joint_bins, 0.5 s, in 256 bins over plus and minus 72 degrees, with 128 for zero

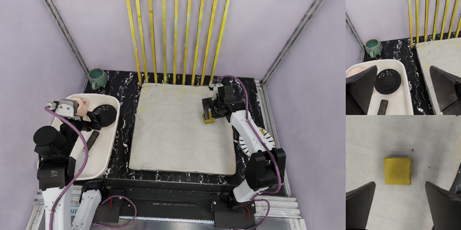R joints 13 97 80 -37 -2 -3, 405 -204 153, 56 17 -81, 29 -96 0, 80. L joints 9 38 59 -22 16 4, 259 307 390, 99 -12 -2, -12 -99 -6, 87. Camera -88 -7 985, 49 1 -87, 5 -100 2

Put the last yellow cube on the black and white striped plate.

129 135 119 144 128 129 215 128 128 128 128 128 128 255
